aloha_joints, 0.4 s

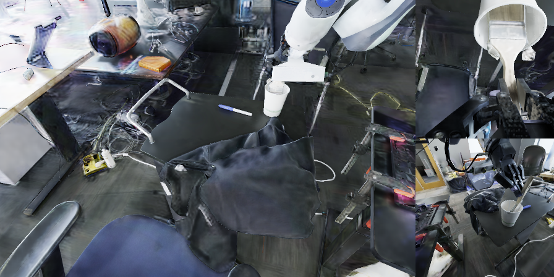R joints 38 22 -50 -136 -70 159 127, 530 -171 177, 24 -62 -75, 93 37 0, 18. Camera 425 591 547, 33 -64 -69, -90 -44 -2
[0.672, 0.381, -0.865, -2.377, -1.226, 2.768, 2.212, 0.21]

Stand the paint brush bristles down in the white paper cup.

[0.667, 0.386, -0.859, -2.372, -1.222, 2.769, 2.218, 0.00]
